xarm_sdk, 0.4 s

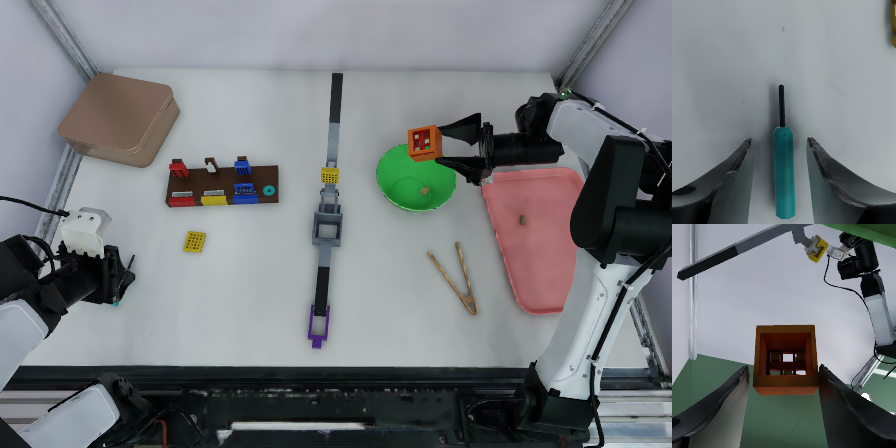R 426 -192 161, 8 96 -25, -96 1 -28, 46. L 242 389 28, 70 -14 -70, -19 -98 1, 38. Camera 1 4 715, 44 -2 -90, 0 -100 2
right.set_servo_cartesian([425.7, -192.1, 160.6, -132.5, 67.9, -45.4])
right.set_gripper_position(432)
left.set_servo_cartesian([242.3, 389.5, 28.2, 179.4, -45.7, -10.3])
left.set_gripper_position(357)

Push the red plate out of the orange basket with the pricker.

right.set_servo_cartesian([425.8, -192.1, 160.7, -132.5, 67.9, -45.4])
right.set_gripper_position(307)
left.set_servo_cartesian([244.1, 388.0, 19.6, 179.5, -45.1, -9.7])
left.set_gripper_position(352)
